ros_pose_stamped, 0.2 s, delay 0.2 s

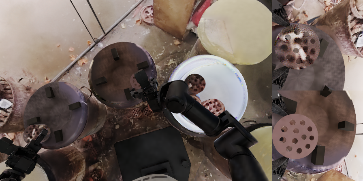R 477 -94 42, 54 12 -83, 21 -98 -1, 92. L 364 539 50, 47 30 -83, 53 -84 0, 92. Camera 275 -87 857, 21 4 -98, -28 -95 -10
right_pose: {position: {x: 0.4765, y: -0.0938, z: 0.0417}, orientation: {x: -0.952, y: -0.099, z: -0.289, w: 0.033}}
right_gripper: {position: 0.0924}
left_pose: {position: {x: 0.3642, y: 0.5389, z: 0.0505}, orientation: {x: -0.919, y: -0.266, z: -0.278, w: 0.082}}
left_gripper: {position: 0.0924}

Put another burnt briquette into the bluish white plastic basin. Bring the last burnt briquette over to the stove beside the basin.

right_pose: {position: {x: 0.4777, y: -0.0933, z: 0.0608}, orientation: {x: -0.951, y: -0.099, z: -0.292, w: 0.034}}
right_gripper: {position: 0.0519}
left_pose: {position: {x: 0.3645, y: 0.5392, z: 0.0684}, orientation: {x: -0.919, y: -0.267, z: -0.278, w: 0.082}}
left_gripper: {position: 0.0518}
